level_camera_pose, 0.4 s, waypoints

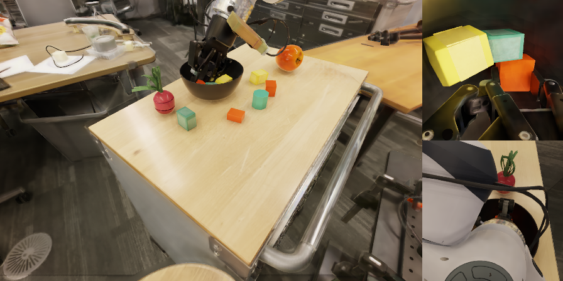R -39 281 512, -45 83 -33, -67 -56 -49, 38. Camera 313, -2 70 71, 100 2 0
R490570378455583467433444451038

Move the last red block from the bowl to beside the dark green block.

R493557378461587469439451438000
